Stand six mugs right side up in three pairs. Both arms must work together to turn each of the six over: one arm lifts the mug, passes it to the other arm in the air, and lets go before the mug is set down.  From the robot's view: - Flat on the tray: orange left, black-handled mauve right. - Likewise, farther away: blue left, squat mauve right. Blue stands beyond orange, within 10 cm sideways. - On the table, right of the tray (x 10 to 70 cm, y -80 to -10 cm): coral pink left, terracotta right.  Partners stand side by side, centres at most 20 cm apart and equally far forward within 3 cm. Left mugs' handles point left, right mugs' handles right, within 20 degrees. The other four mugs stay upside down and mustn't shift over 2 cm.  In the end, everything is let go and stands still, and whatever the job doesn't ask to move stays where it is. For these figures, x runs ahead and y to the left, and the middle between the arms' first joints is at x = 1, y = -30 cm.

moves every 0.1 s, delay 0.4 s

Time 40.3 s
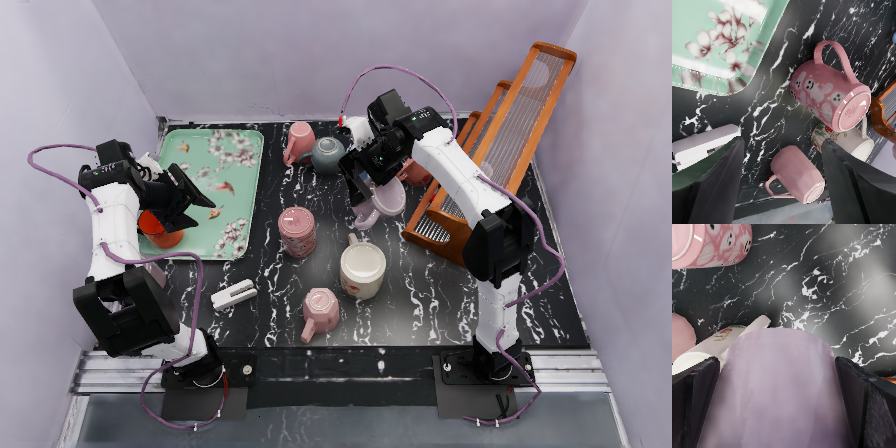C559 R513693384446583513560527575088 L428691368539579547567441544058

R451463486496503531490 L536483481505502481500
R455465488496502529490 L532488483503502483500
R455462484495501531490 L535486480504502482500
R454459483495500533490 L536484480504502481500
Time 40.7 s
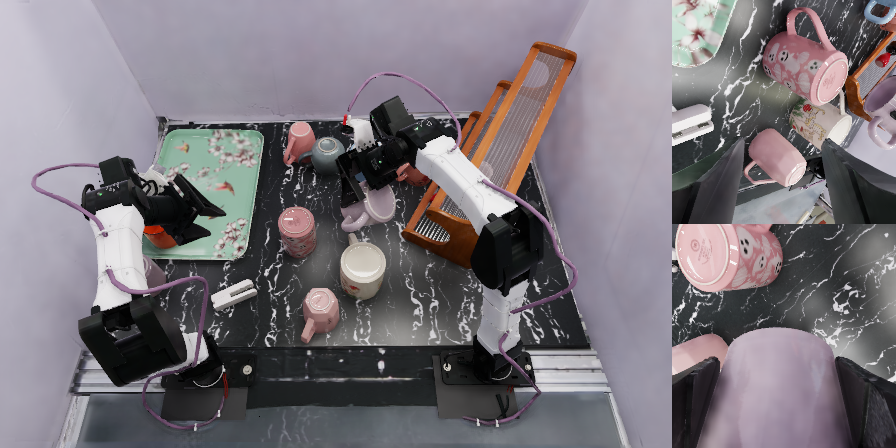C559 R507692381436575514561540568088 L435687362547572551560431541058

R460462486496499530490 L532487483503502482500
R460457480496498532490 L533485481503502481500
R459452477496497534490 L534484481503501479500
R465455480498496530490 L529489485501501482500
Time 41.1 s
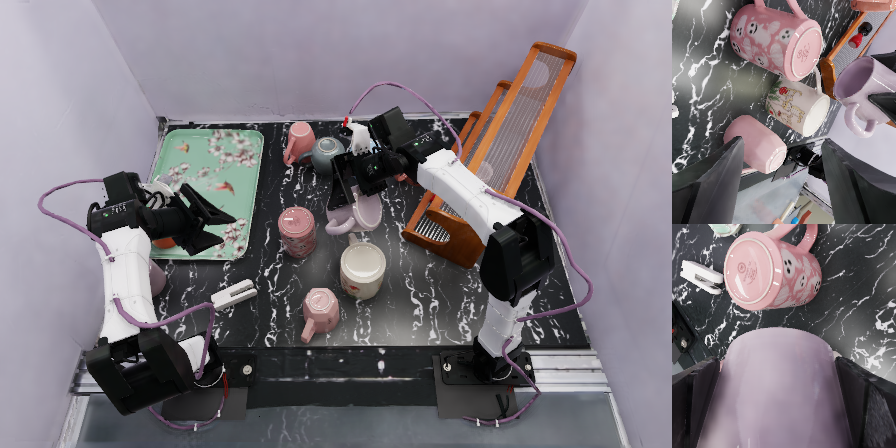C559 R500691376425565515558554561088 L444685355556563554551422537058

R468450472497493532490 L531487483501501481500
R470446468497492535490 L531486484501500480500
R476452473498492530490 L524491489499501483500
R480451469498490529490 L522489490499501484500
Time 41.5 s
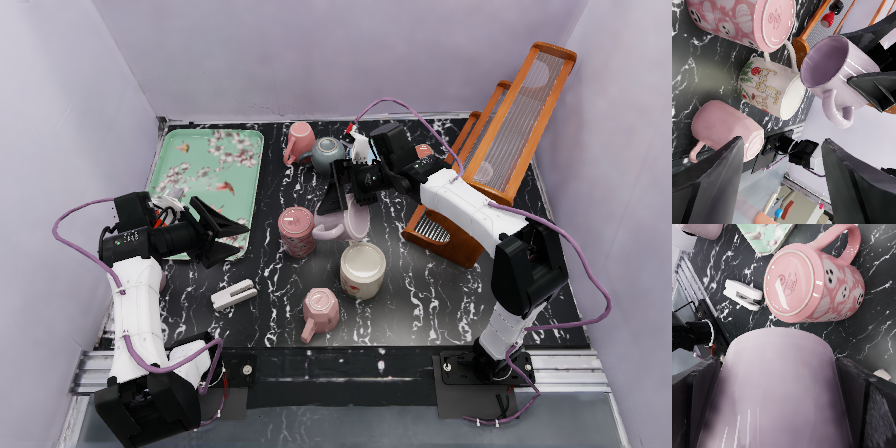C559 R494690369416552514551568554088 L453683347564552556539415534058

R482448472500489528490 L517487496500500486500
R486452470501489527490 L517493496499500487500
R488455472501489524490 L516494496498501489500
R488456475502489523490 L514492500500500492500
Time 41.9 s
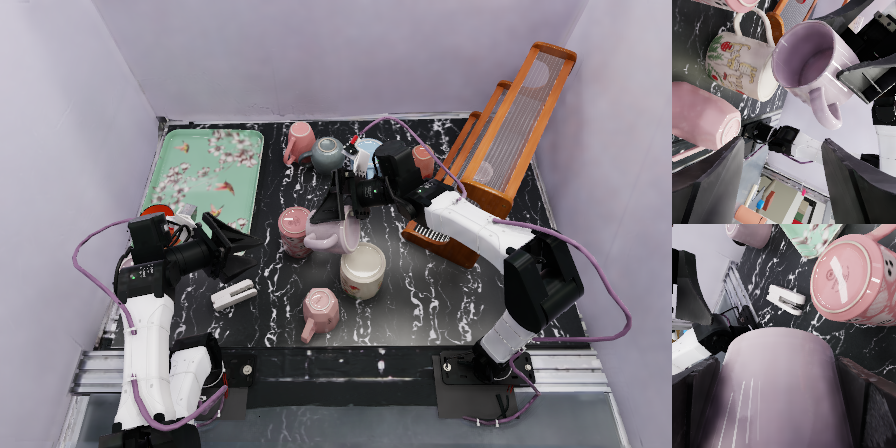C559 R490686362408537511537579549088 L461680341570541558529409530058

R489458478502489521490 L511494505499499494500
R491461479502489519490 L510499506498499495500
R492463480502490517490 L508500508498498496500
R494465481502490516490 L507500508499497497500
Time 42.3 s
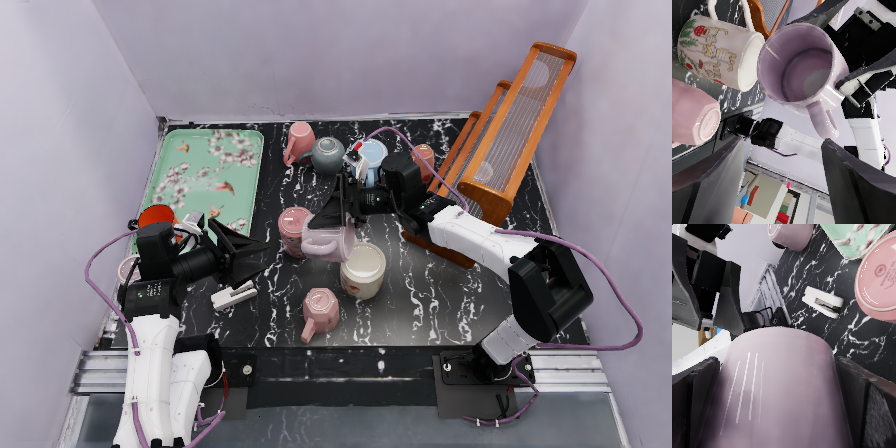C559 R488682356403523508524585546088 L465679338575534558520406529058

R494467481503490515490 L507500508499497498500
R495468481503491515490 L507499508500498498500
R495470482503491514490 L505499508
R496472485503492512490 L503500509
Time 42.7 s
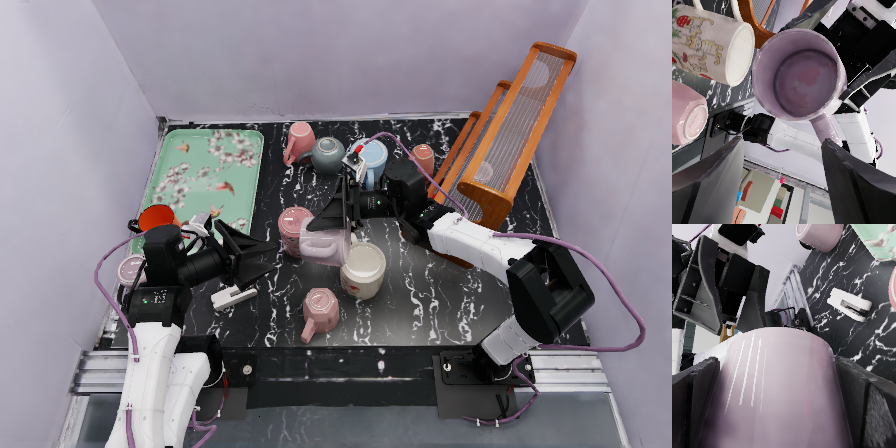C559 R487679353401515504515589544088 L469679338576532556517406530058

R496472488504493511490 L501500508
R496474491505494509490 L501500507
R496476491505494509490 L501500506
R496477491505494508490 L501501506
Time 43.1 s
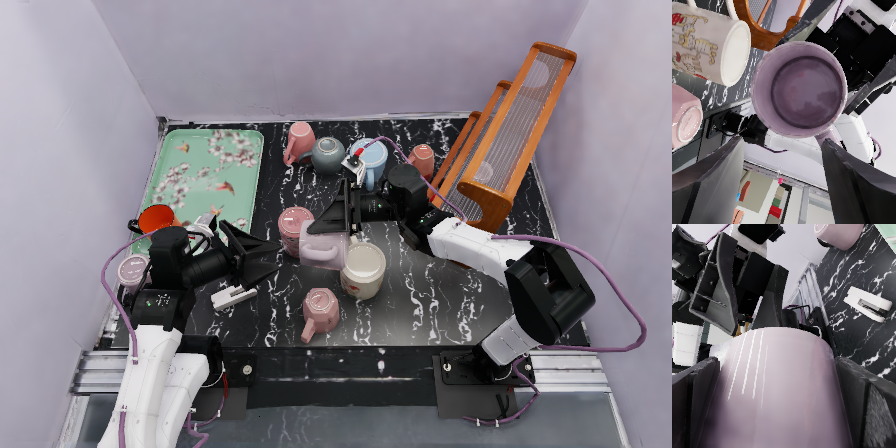C559 R487677350400509501508590542088 L470679338576531557516406529058

R496477492505495508490 L501501505
R497479493505495507490 L500501504
R497481496505497507490 L500501502
R498484499505498506490
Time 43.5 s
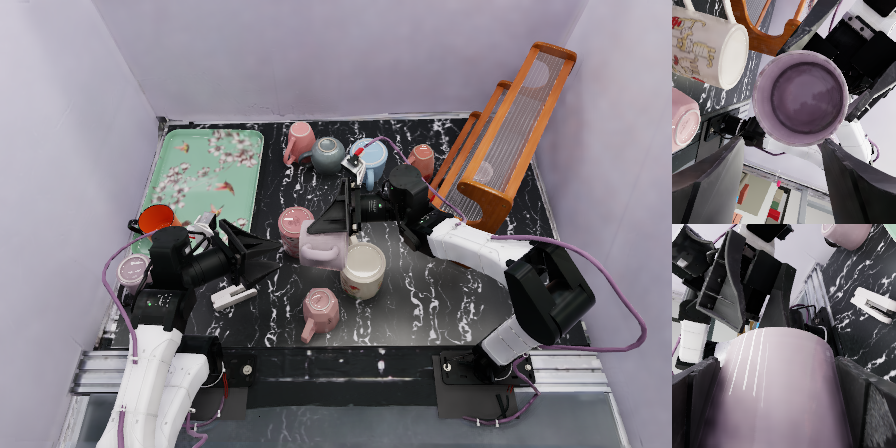C559 R487676349400508500507590543088 L471679339576530558515405529058

R498487502505500505490
R498491503504501503490
R498495503
R499497503
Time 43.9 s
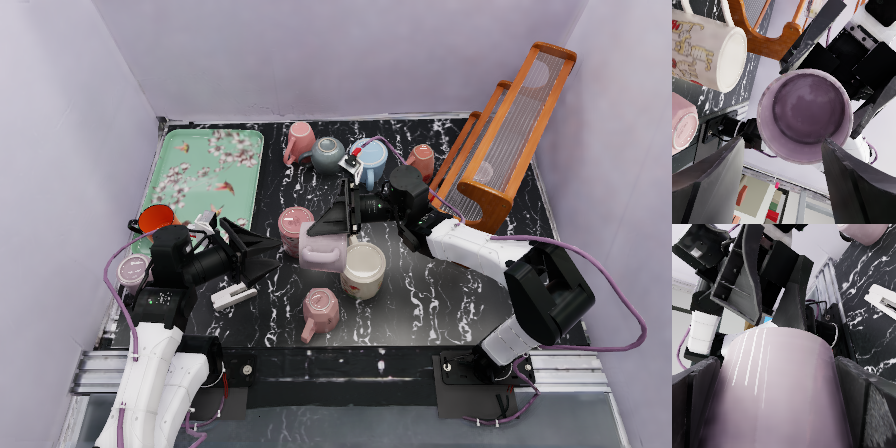C559 R486673347400503495501590544088 L471679340576530558515406529058

R499498503
R499500503
R500501502
R500502502
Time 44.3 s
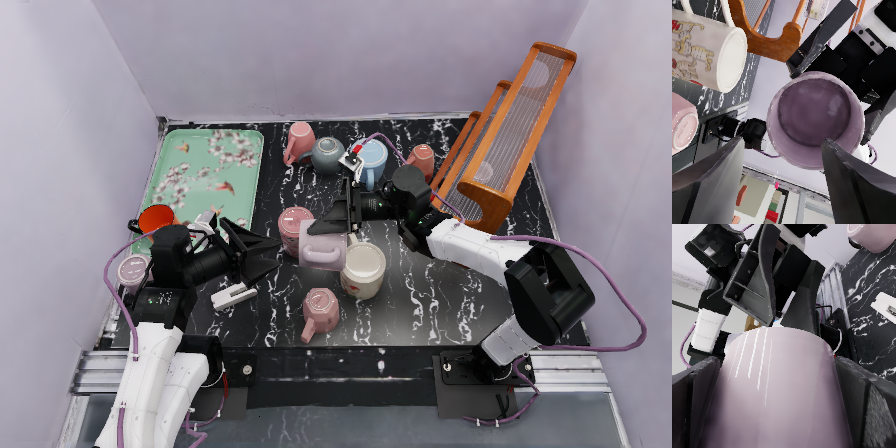C559 R486671347400501494498589546088 L471679340576530558515406529058

R500503502
R500502502
R500502502
R500503502
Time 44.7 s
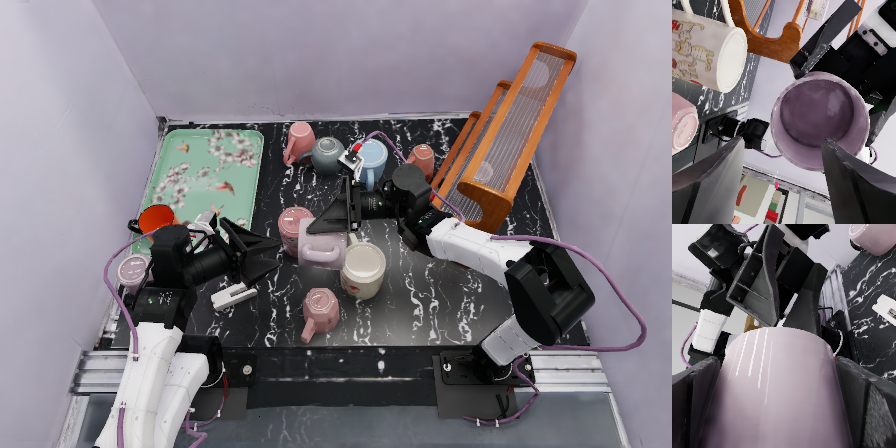C559 R486670347400500495498588547088 L471679340576530558515406529058

R500502502
R500502501
R500502501
hold
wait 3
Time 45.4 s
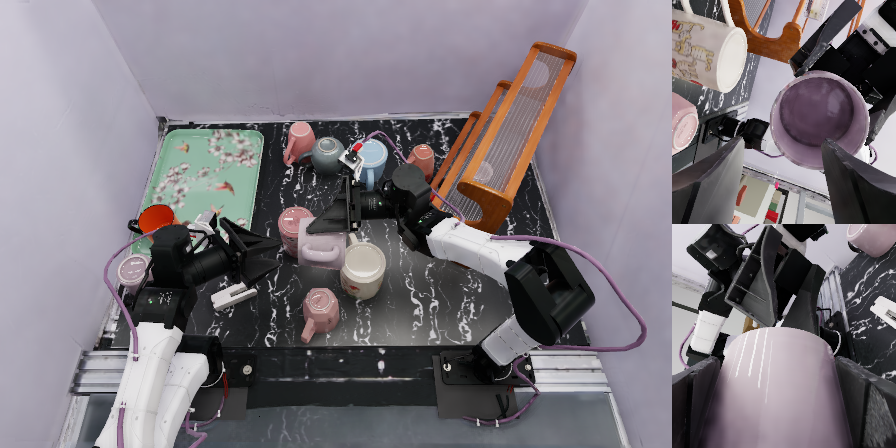C559 R486670347400501495498588547088 L471679340576530558515406529058

L514505502500501499500
L525508503500501498500
L526508505
L522507511501497497500
L516503518502493496500
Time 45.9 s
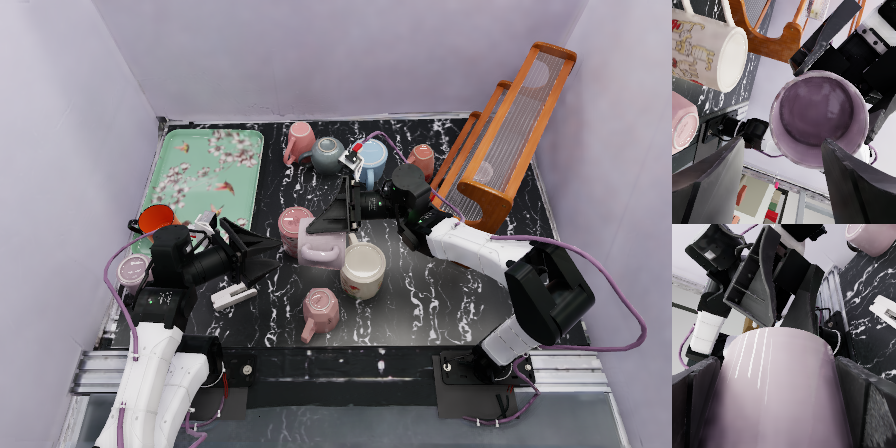C559 R486671348400501495499588547088 L471679340576530558515406530058

L516503517503494496500
L515501513503495496500
L509497513504495496500
L507496513504495497500
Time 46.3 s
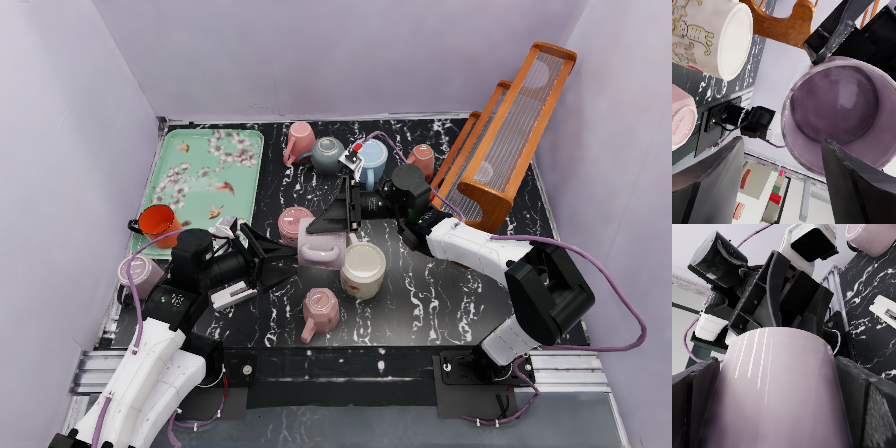C559 R486671348400501495499588547088 L480683338579531552516406531058

L506496511504495497500
L508498509503496497500
L508500507502497498500
L508501508502497498500
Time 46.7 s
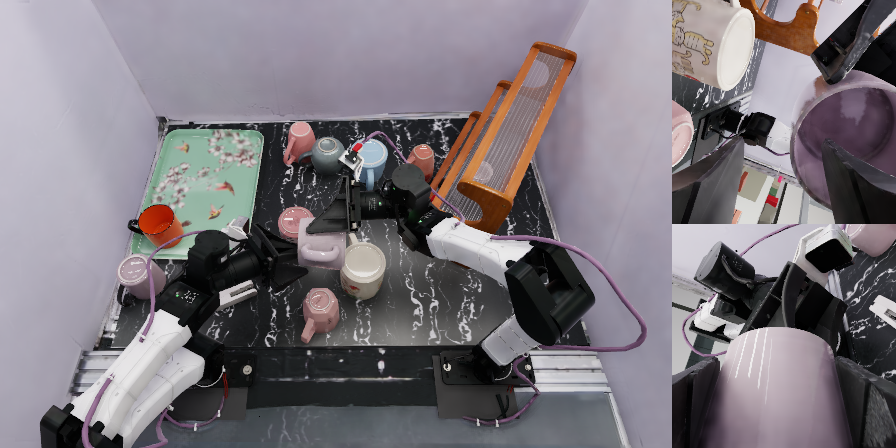C559 R486671348400501495499588547088 L485685340579531552515406532058

L506500508502497498500
L504499507502497498500
L501497506502497498500
L500497505502497498500
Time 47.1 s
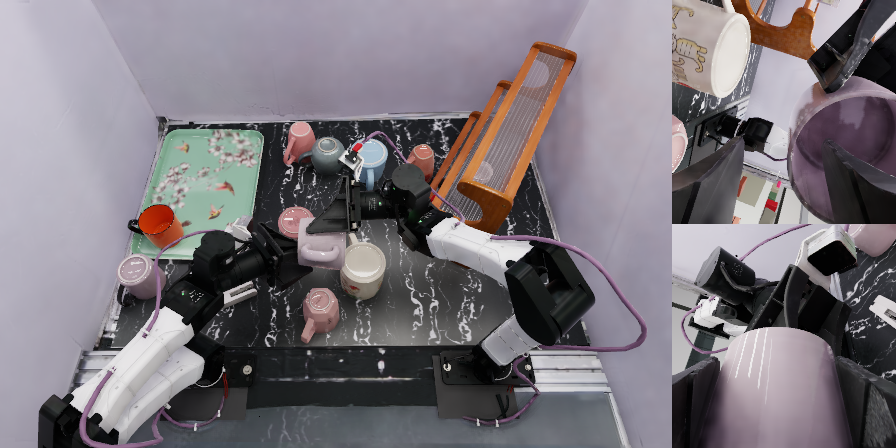C559 R486671348400501495499588547088 L487686340579530553515406531058

L500497505502498498500
L500497504502498498500
L500497503501498498500
L500499502
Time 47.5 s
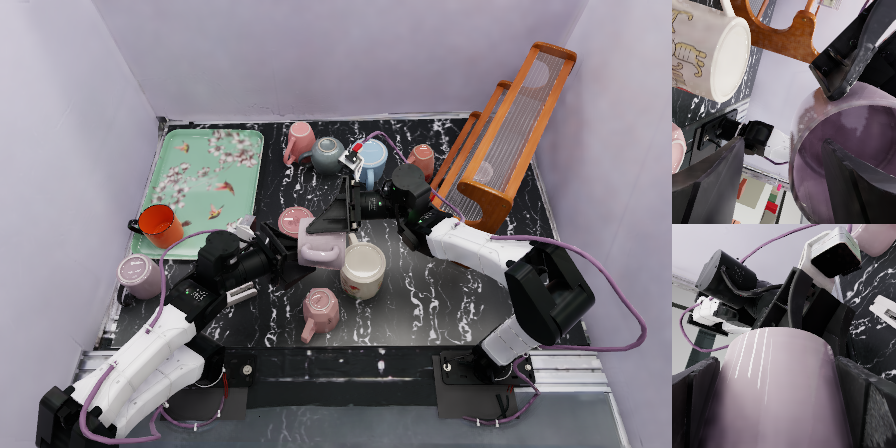C559 R486671348400501495499588547088 L488687341579530554515406531058

hold
hold
hold
hold
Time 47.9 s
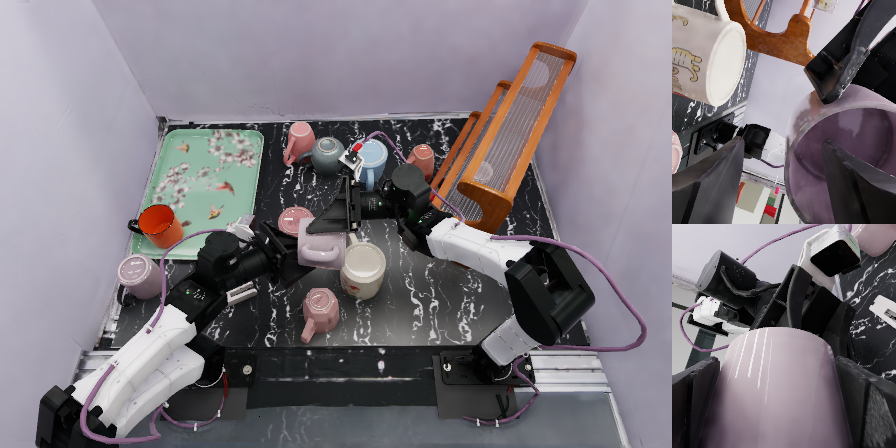C559 R486671348400501495499588547088 L488686342578528556513405530058

hold
L500500499500501500460
L500500499500501500460
L500500500500501500460
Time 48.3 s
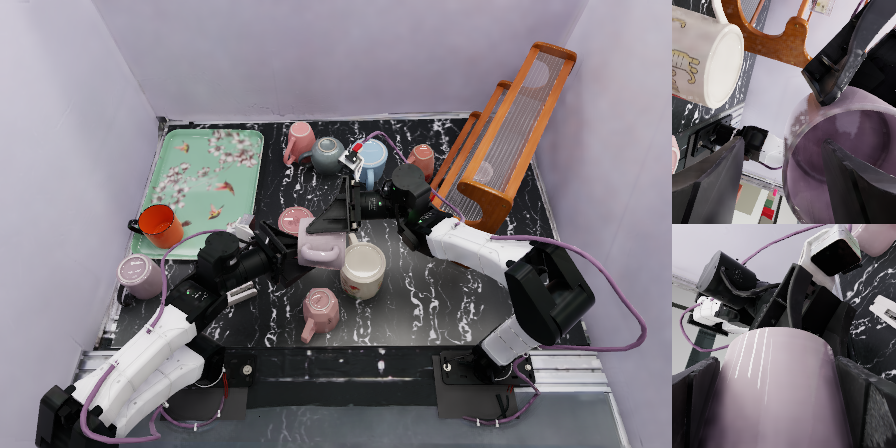C559 R486671348400501495499588547088 L488686342578528556512405530058

L501500499500501500481
L501500499500501500486
L501503498500501501494
L500502499500501501494
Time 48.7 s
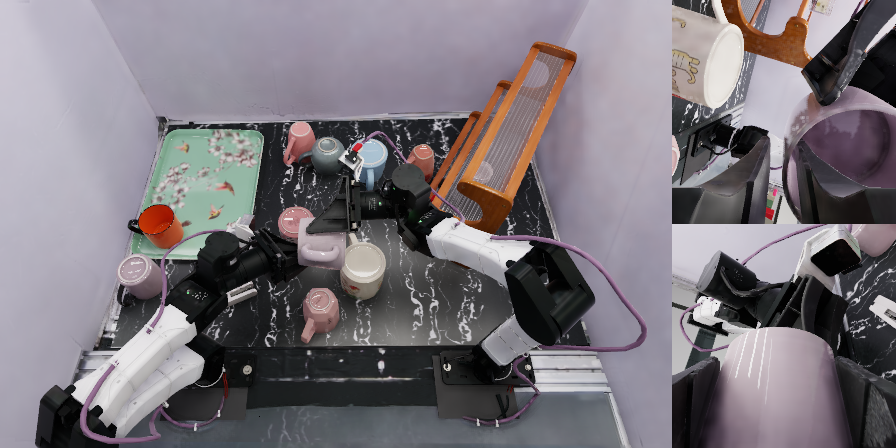C559 R486671348400501495499588547088 L488686342578528556512405530014

L500502499500501501494
R500501500500500500514 L500500499
R500503500 L501498498
R500506500 L501494498
R500509500 L500490499
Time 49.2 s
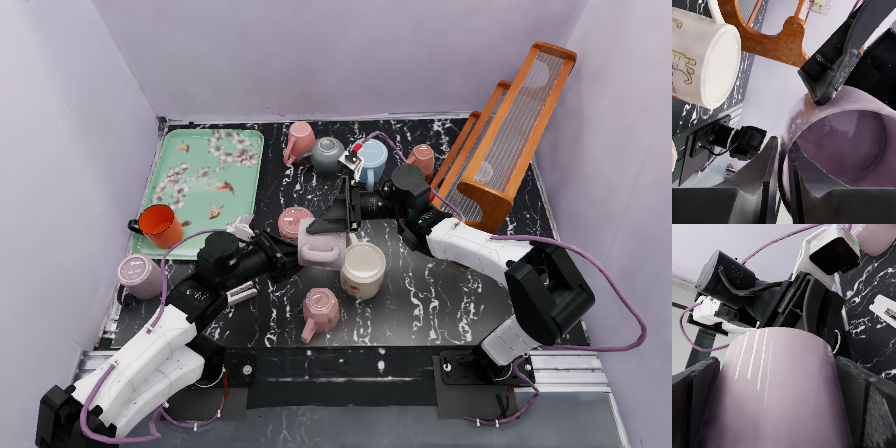C559 R486671347400501495499588547088 L488685342578527556512405529007

R505509503 L500486500
R510509506 L500483501
R521505512 L489481503498498503494
R530503518 L477480505497496507494
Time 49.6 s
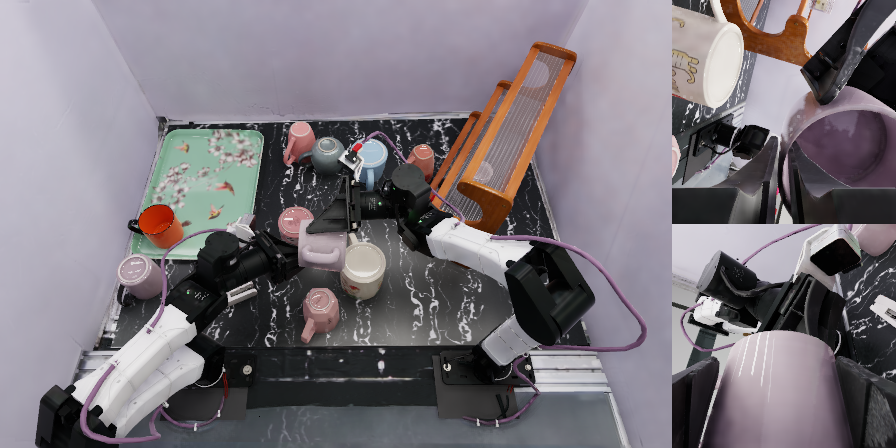C559 R486670347400501495499589546090 L488686342578528556513405529007

R536500522498502497500 L469469514499494509494
R537496521498504497500 L468459521502493510494
R529495513498503497500 L477459517504497507494
R517490513498506495500 L480467515503499508494
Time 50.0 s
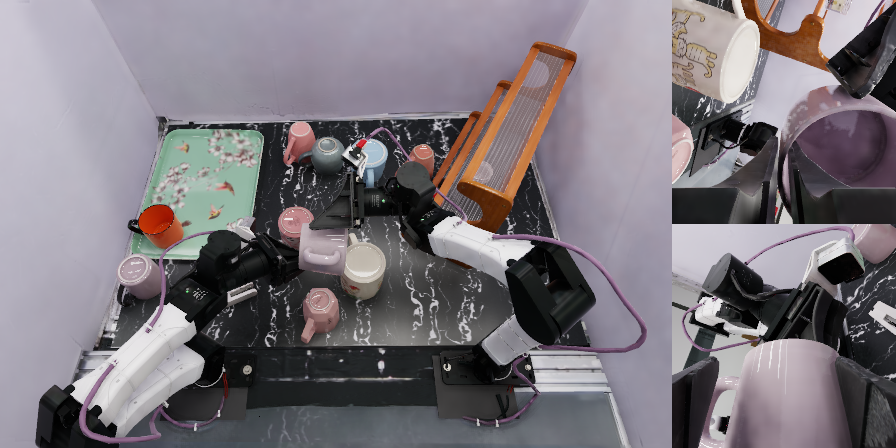C559 R490669351400498497497587549090 L485691341575540553521410538007

R506487517497509493500 L480473514502499509494
R501488521497512491500 L480473516502499510494
R499490530498516488500 L477470522503497511494
R499495535498519486500 L474470526503496512494
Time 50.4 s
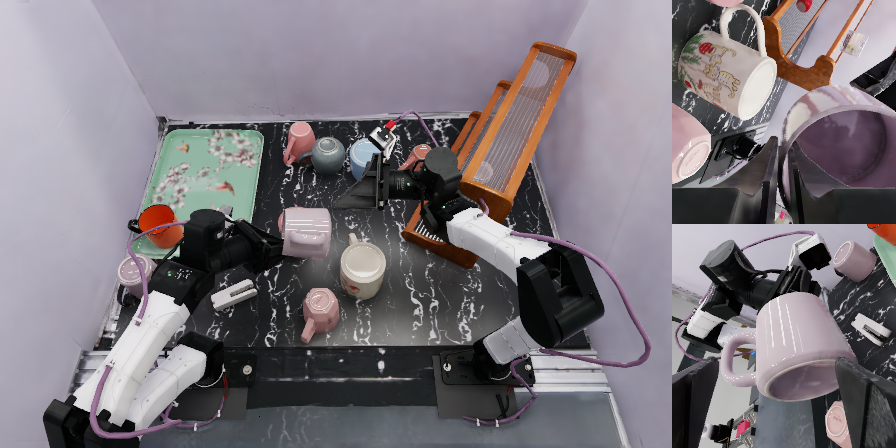C559 R500662359400496504499585553090 L475686348564552557529415545007

R499506534496518485500 L476473524504495511494
R501522536495519482500 L472476528503494513494
R503539539494519478500 L470478530502494515494
R503545534492516479500 L474477527503495512494
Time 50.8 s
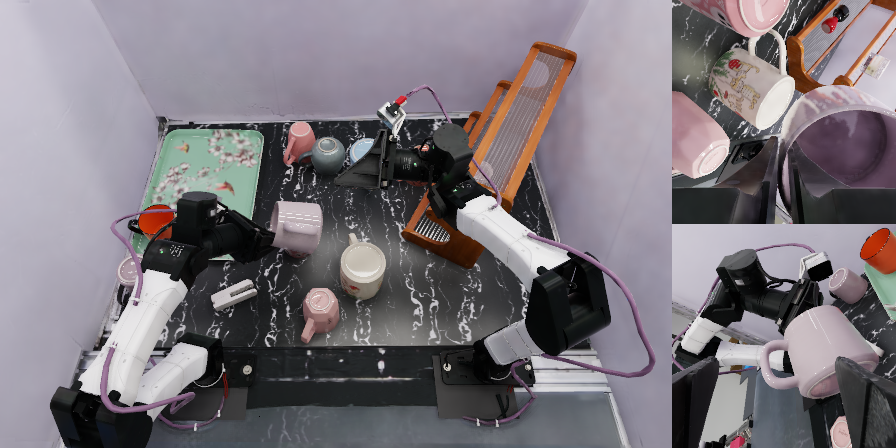C559 R499648365401498514506581558090 L469686352554564554539424551007

R505556536493515477500 L472478531504493513494
R507566536492514474500 L470480531503493515494
R507564531492512476500 L474479527503494512494
R509567531493512475460 L471479533503492514494
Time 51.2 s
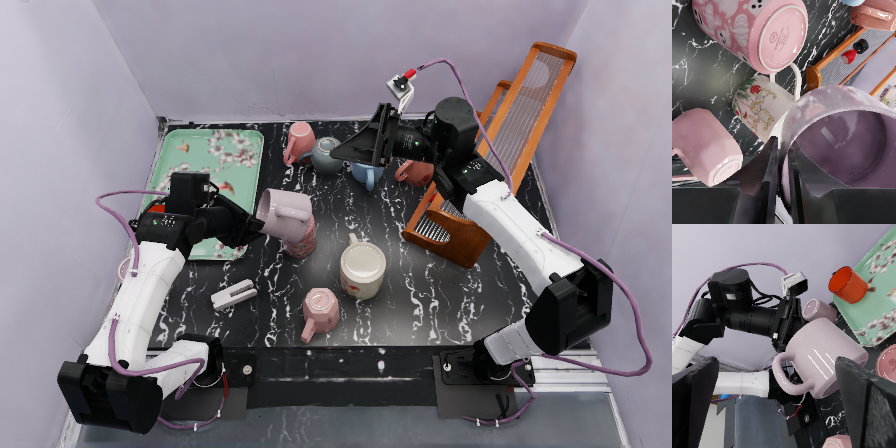C559 R500642373405505531523577560090 L460685360540575553548434558007

R512571529494512474460 L468481534503492515494
R511565524494509476468 L472480530503493513494
R513569525495509475494 L469481534503492514494
R514572524495509474500 L467483533503491515494
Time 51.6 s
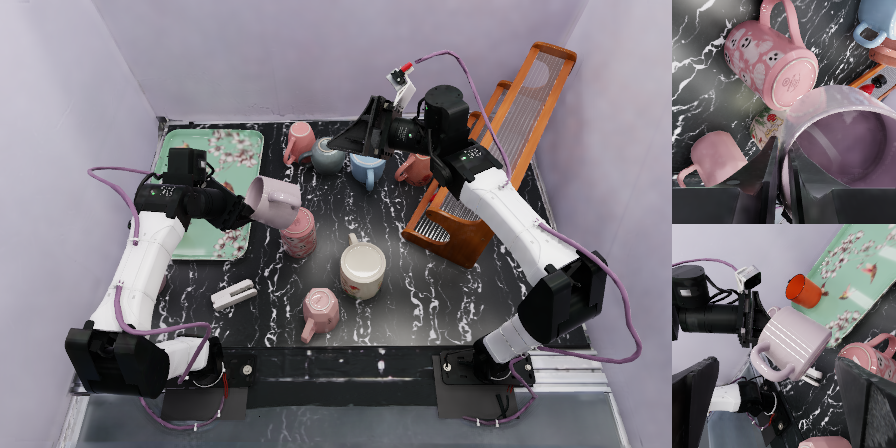C559 R501649382411519542541573555078 L453686367527582551554444563007

R513567520495508476500 L470482530503492514494
R515569521495509475500 L467484533503491515494
R515570520495509474500 L465485533502490517494
R513563516495507476500 L468484529503491515494
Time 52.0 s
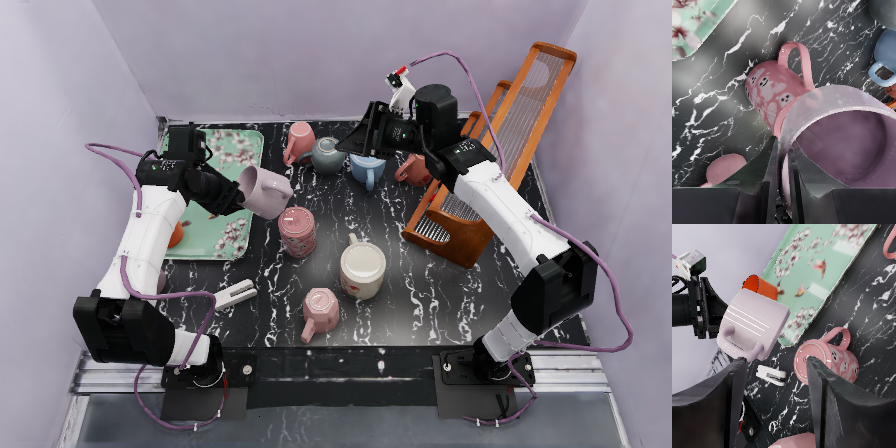C559 R504659389420532551558565550046 L446687375512588547559456568007

R514566516495508475500 L465487531502490517494
R516568516495509473500 L462489531501490518494
R515561512495507476500 L467486527502491515494
R517562512496508475500 L465490529502490517494
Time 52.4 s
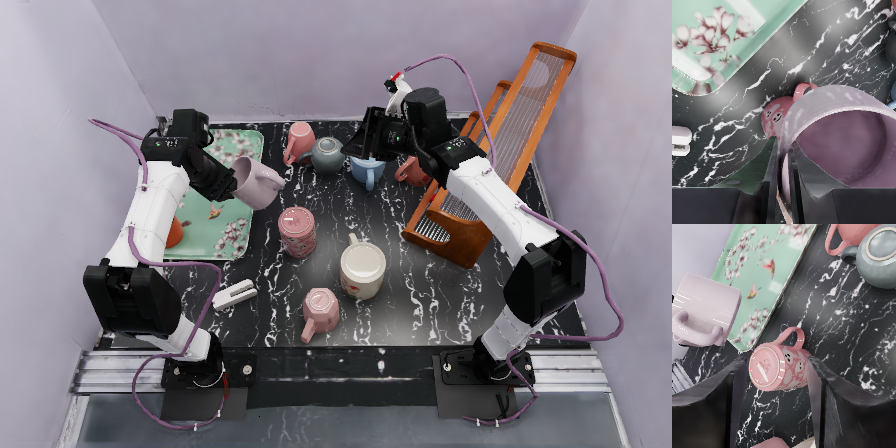C559 R508670397432544559572554543046 L439689384496590543561468572007

R519562512496510473500 L462493527500489519494
R516554508496508477500 L468489522502491517494
R518556508496509475500 L465494525501491519494
R521556507497510474500 L464498523500490520494
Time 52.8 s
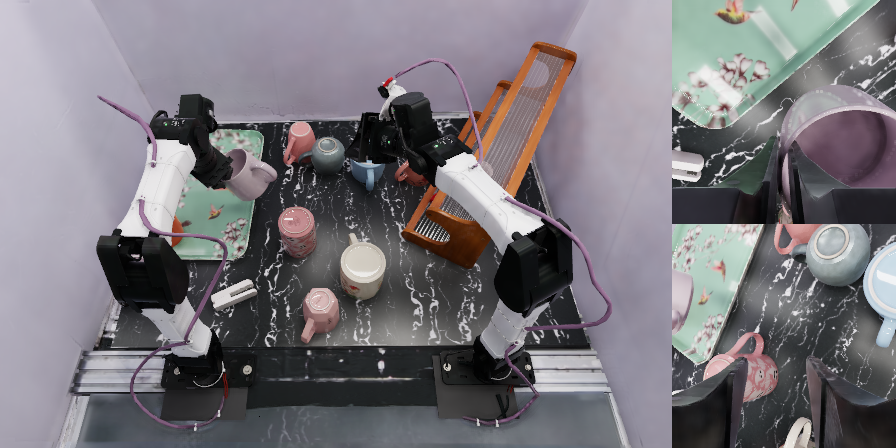C559 R511679402445553565583542536046 L432692391482591538561480577007

R519550505497509477500 L468492521502491518494
R520551505496510476500 L467498523501491519494
R521550504496510477500 L467501520501491520494
R522549504496510477500 L467499521502491520494
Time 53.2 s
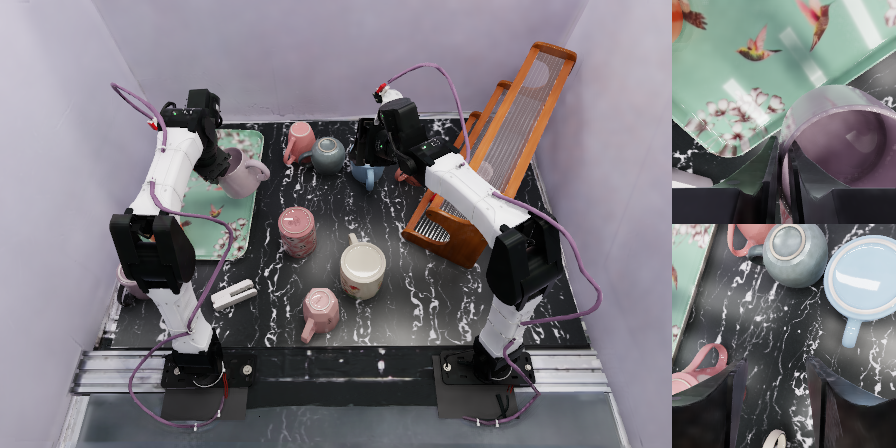C559 R514687407461558572592528528046 L426697398467589531559495580007

R520550503494508480500 L471501517503492517494
R518548503493506483500 L477498513505493513494
R515545502492505486500 L481493512508494511494
R513542500492503487500 L482492510508495510494
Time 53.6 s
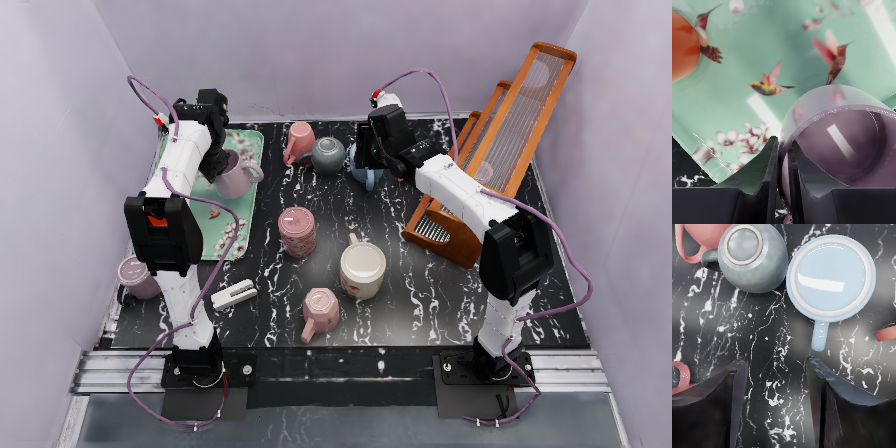C559 R517693410476561576597515518046 L420705403454586523556508582007

R513538499492503489500 L483495507507495509494
R513536498492502489500 L484495505506495508494
R513535497492502490500 L484493505506495508494
R513536497492502490500 L484492506506495508494
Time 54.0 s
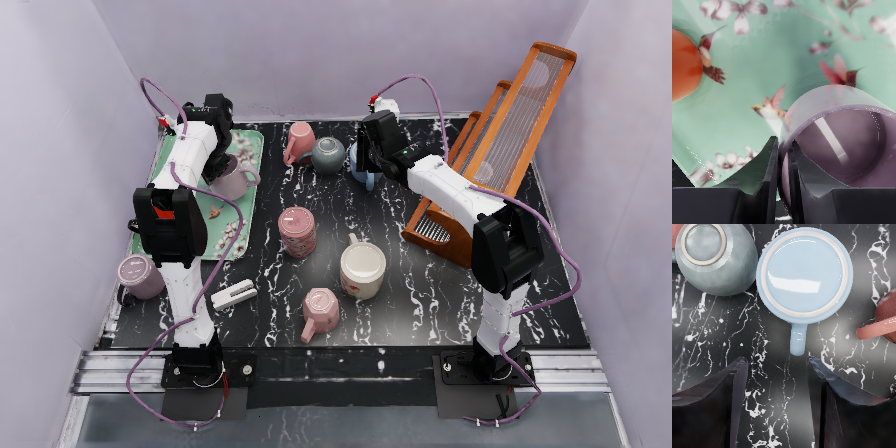C559 R520699413485563576599508513046 L417710406449583522554512583007

R513537496491502490500 L484492506505495509494
R513537496491502490500 L484492505505495508494
R512534495492502490500 L485491504505495508494
R512532493492502491500 L485490503504495508494
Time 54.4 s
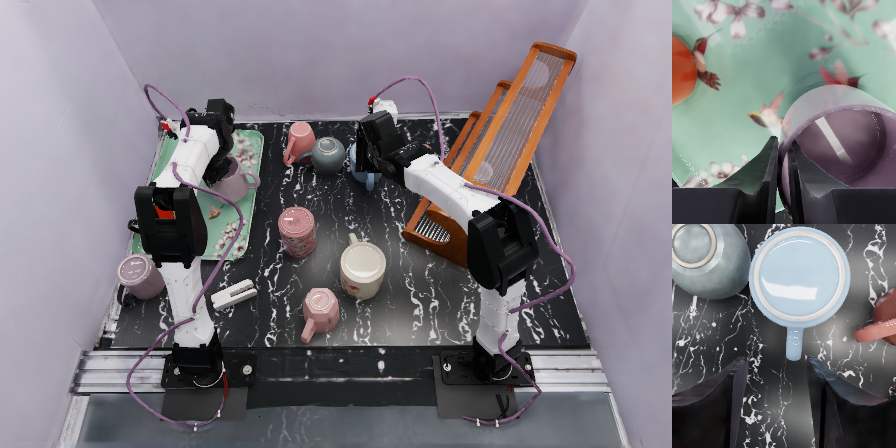C559 R520701414487563576599507511046 L417713406448582522554512583007

R512530492492501491500 L486487503504495507494
R512530492492501491500 L486486503505495507494
R511530492492501491500 L486485503505496507494
R511528492492501492500 L486484504505496507494
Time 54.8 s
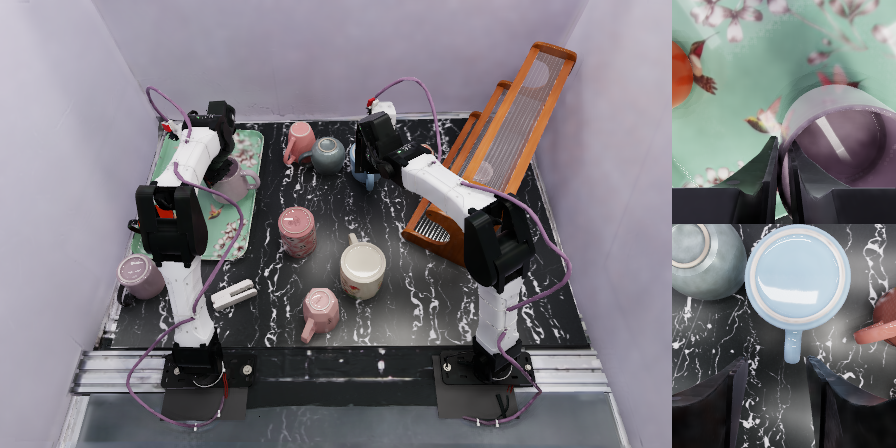C559 R520703415489564576599505510046 L417714406447582522554512583007

R509523492493500493500 L487484503505496507494
R507513493496499495500 L489485502505496505494
R504505496498499497500 L491487503504497504494
R502502498 L494488503504498502494
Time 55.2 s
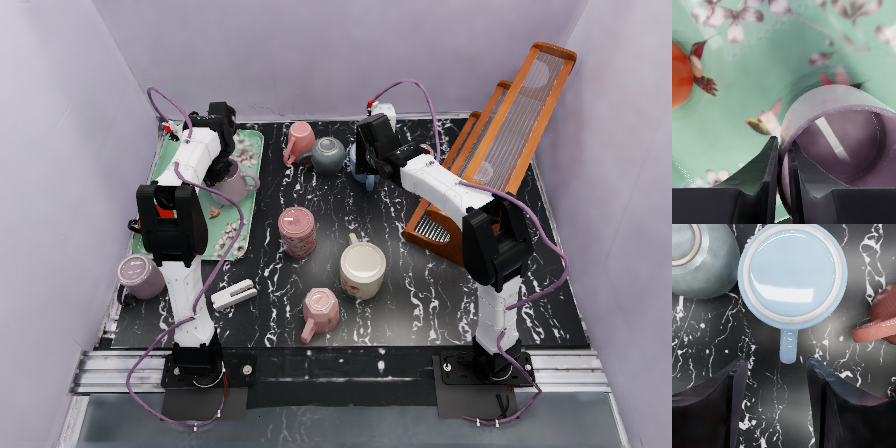C559 R521707414492567574600502509046 L416715407445581522553513584007

R501501498 L497489503503499501494
L499490503503499500494
L501491503503500499494
L501494501
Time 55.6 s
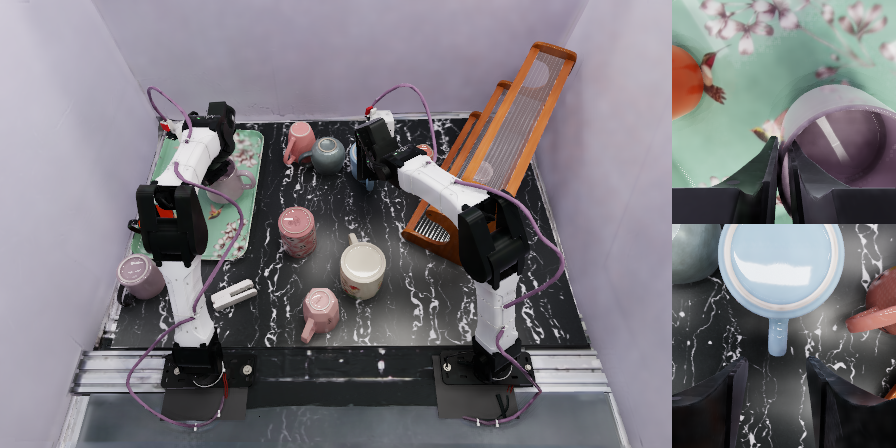C559 R523710413494570571600499509046 L413714407441578521550515585007

L501496499
L501496499
L501496499
L501497499
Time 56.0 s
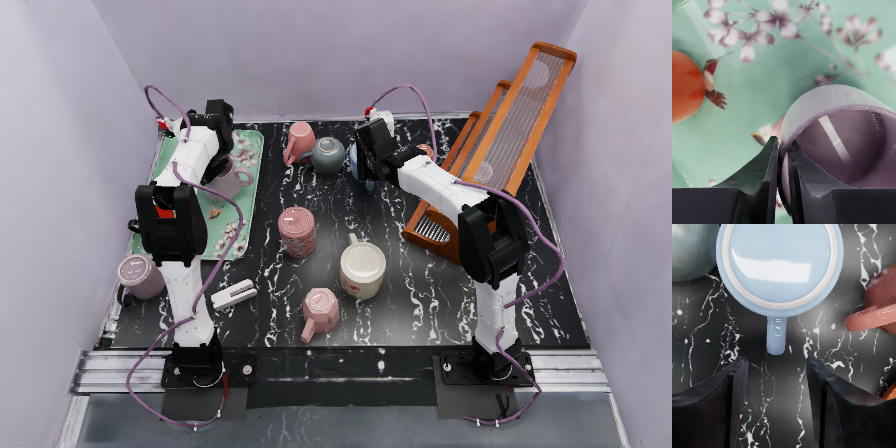C559 R523710413494570571600498510046 L413712408440577522549513586007

L501497499
L501499499
L501501499
L501503499
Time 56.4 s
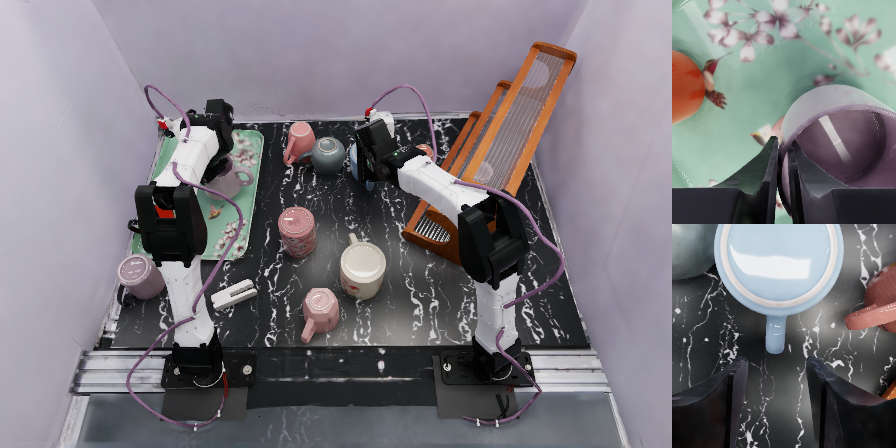C559 R523710413495570571600498510046 L413712408440577523549513586007

L502503499
L502503499
R499513505501502501500 L501510500
R498525509 L499517500500500499494
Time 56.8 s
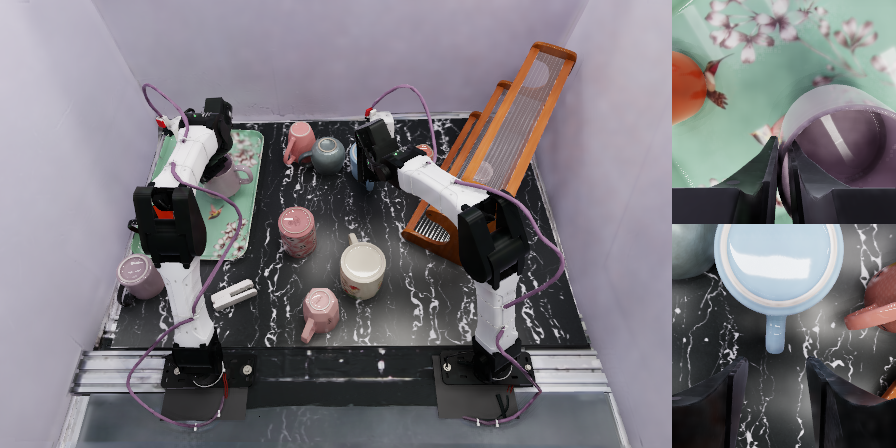C559 R523710413495570571600498510046 L413710408440577523549512586007

R497528510501503501500 L499518500
R496531514501504501500 L499521500
R497531516501504501500 L499517501
R497527516501504501500 L500516503
R498523515501504502500 L500515502
R499517513502504502500 L500514501500499499494
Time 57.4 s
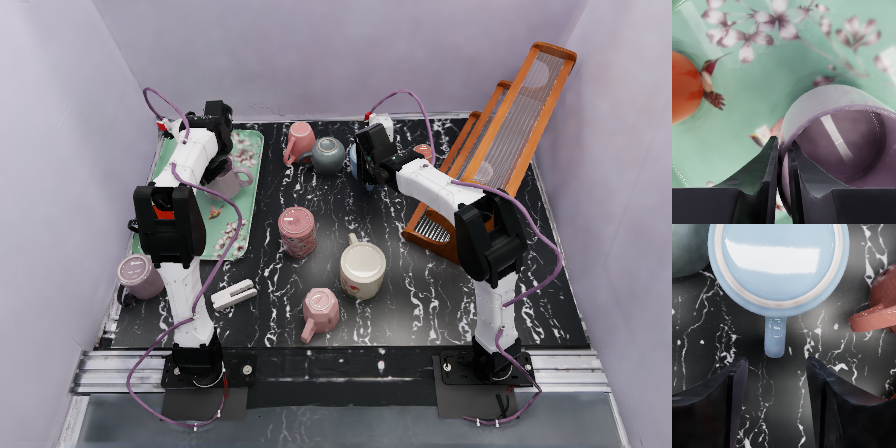C559 R523716413495571571600497509046 L412714407441577523549512586007

R499512513502504502500 L500514500
R499509513503504502500 L500514500
R499511513502503502500 L501516500
R499512514502503502500 L501517499
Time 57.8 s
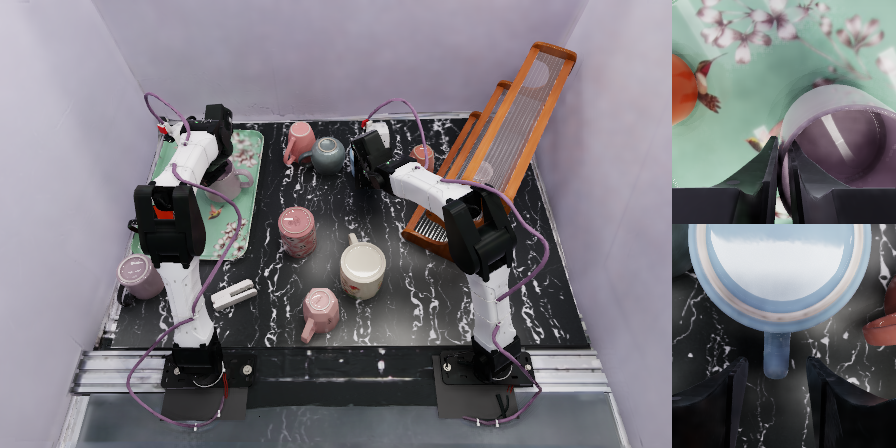C559 R522723415497572570600497508046 L412716408441577524549511587007

R499511514502503502500 L501517499
R499509514502503502500 L501517499
R498505512502502502500 L501516499
R497501512502502502500 L501515499
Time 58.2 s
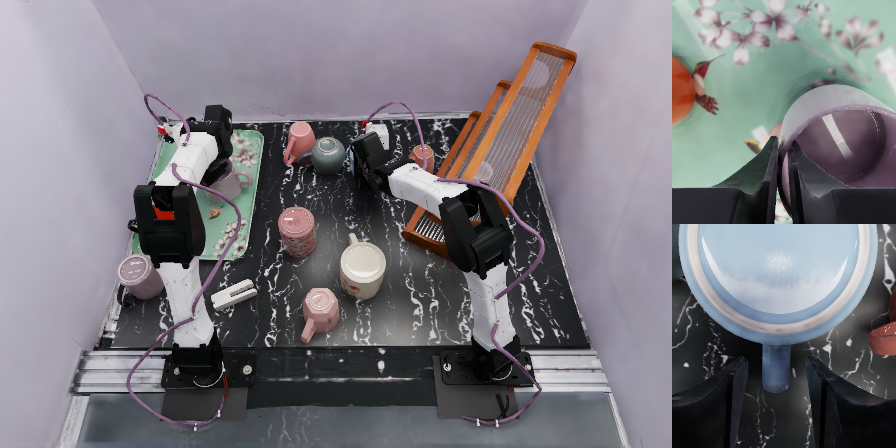C559 R522726417497571570600497507046 L412716408441577524549510587007

R497499511503502503500 L501514499
R497498511503502503500 L501513499
R497498511503502503500 L501513499
R497498510503502502500 L501512499
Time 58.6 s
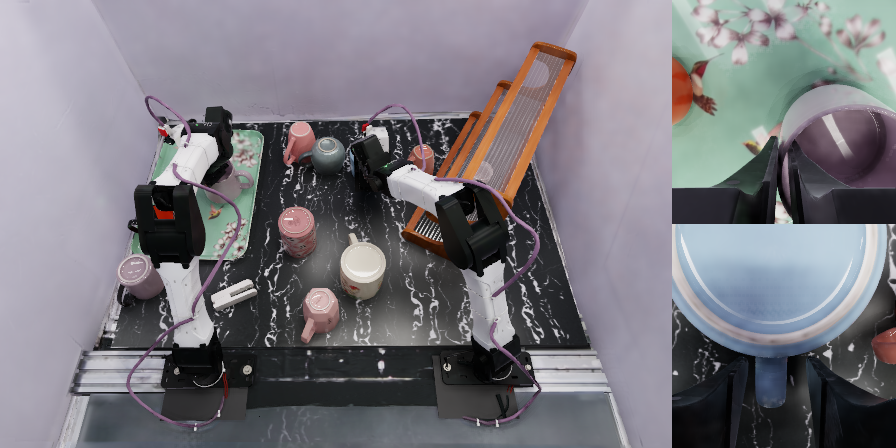C559 R523729417498572570600496507046 L412717408441577524549510587007

R497498509502502502500 L501510499
R497498507 L501508500
R498497505 L501507500
R500498502 L500506500
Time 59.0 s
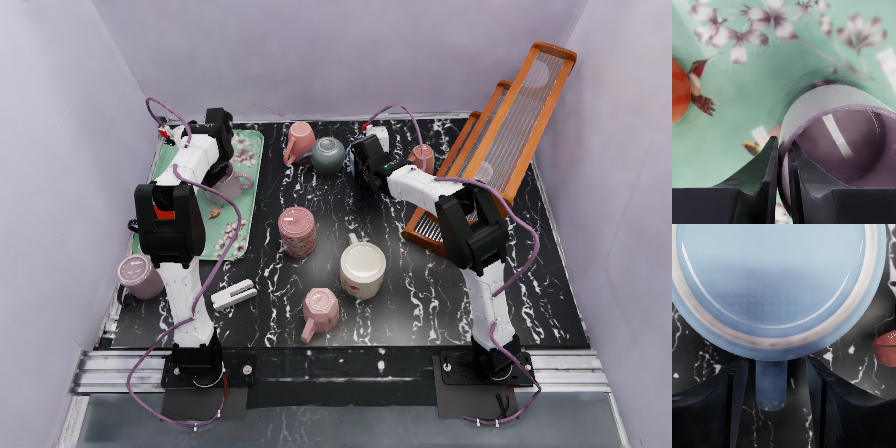C559 R522729418498571570600497506046 L412719408441577524549510587007

L500506499
L500506499
L500505499
L500505499
